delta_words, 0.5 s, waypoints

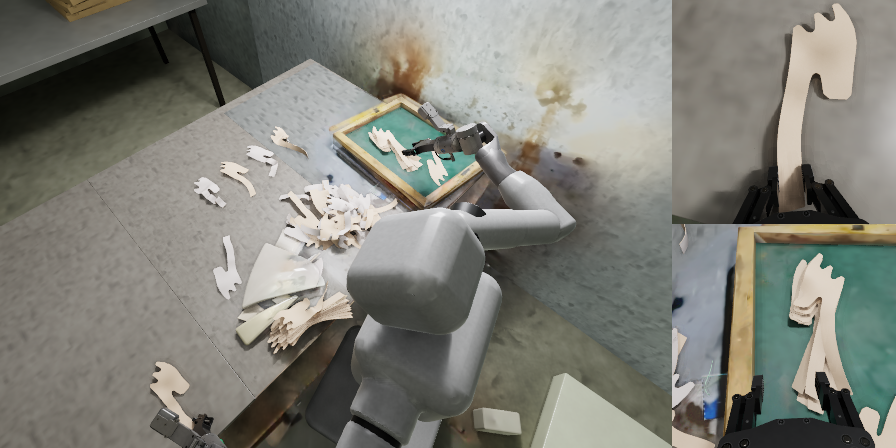R 268 862 887, -49 67 55, 75 1 66, 49. L -370 1007 33, -57 76 30, 47 0 88, 22. Camera 1023, 0 84 55, 100 0 0

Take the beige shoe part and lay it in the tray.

R left 34 up 11 near 26 ccw 9 open 1 L up 42 away 1 tipaway 0 close 22
